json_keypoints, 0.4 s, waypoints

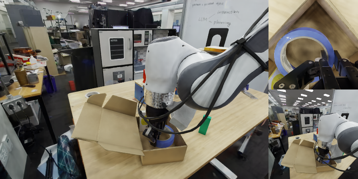R 474 397 47, -2 -2 -100, -35 94 -1, 15. Camera 235 644 422, 75 -48 -45, -53 -85 2
{"arm": {"points": [476.3, 399.3, 167.4, 480.0, 381.2, 47.5, 467.9, 413.7, 47.3]}}

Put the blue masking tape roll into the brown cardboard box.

{"arm": {"points": [475.8, 399.2, 147.2, 478.8, 389.4, 27.2, 472.0, 408.2, 27.2]}}
